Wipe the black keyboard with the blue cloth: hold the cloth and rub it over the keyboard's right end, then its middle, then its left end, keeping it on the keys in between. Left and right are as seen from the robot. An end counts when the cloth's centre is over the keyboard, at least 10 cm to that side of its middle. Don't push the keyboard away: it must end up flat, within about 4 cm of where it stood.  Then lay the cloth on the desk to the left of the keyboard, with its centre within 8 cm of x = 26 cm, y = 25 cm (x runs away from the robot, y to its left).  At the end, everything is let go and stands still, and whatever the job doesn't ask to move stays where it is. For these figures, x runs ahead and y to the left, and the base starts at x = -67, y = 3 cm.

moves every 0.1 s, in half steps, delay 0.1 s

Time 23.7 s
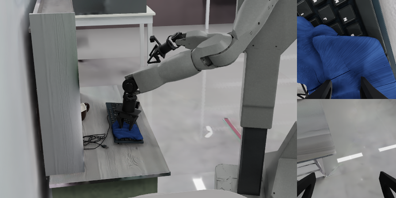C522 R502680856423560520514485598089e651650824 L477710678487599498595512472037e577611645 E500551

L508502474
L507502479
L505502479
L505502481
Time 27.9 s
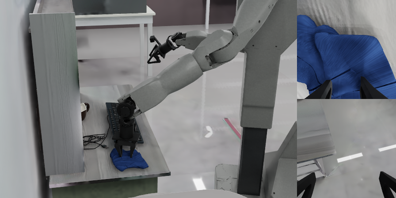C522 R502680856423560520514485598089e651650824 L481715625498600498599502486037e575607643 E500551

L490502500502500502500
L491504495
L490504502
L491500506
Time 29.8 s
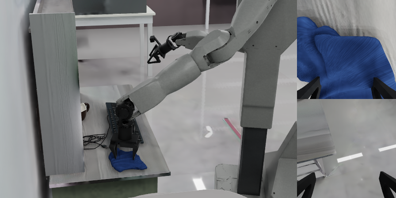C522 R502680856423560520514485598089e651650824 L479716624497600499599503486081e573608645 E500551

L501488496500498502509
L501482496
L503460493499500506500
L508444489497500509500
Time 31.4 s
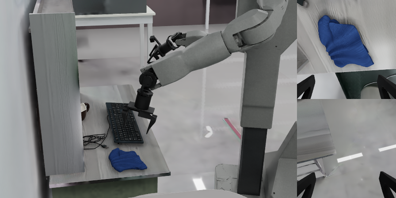C522 R502680856423560520514485598089e651650824 L490684627477597495597522487089e599583613 E500551

L504502499
L504502499
hold
hold
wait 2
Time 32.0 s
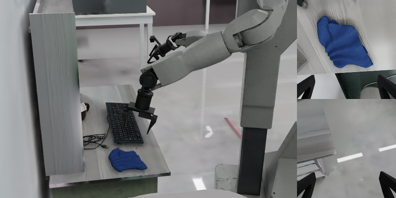C522 R502680856423560520514485598089e651650824 L491685627477597495597522487089e599583613 E500551

hold
hold
hold
hold
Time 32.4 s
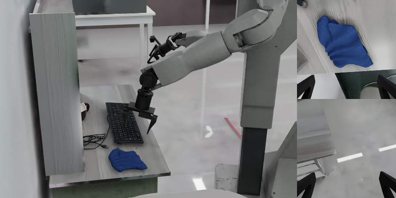C522 R502680856423560520514485598089e651650824 L491685627477597495597522487089e599583613 E500551

hold
hold
hold
hold
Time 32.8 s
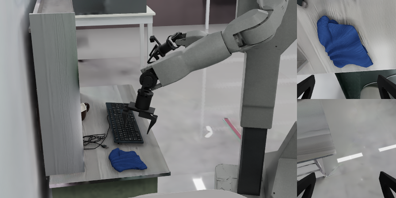C522 R502680856423560520514485598089e651650824 L491685627477597495597522487089e599583613 E500551

hold
hold
hold
hold
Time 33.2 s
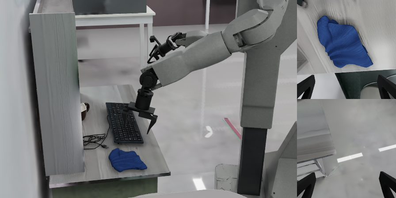C522 R502680856423560520514485598089e651650824 L491685627477597495597522487089e599583613 E500551

done
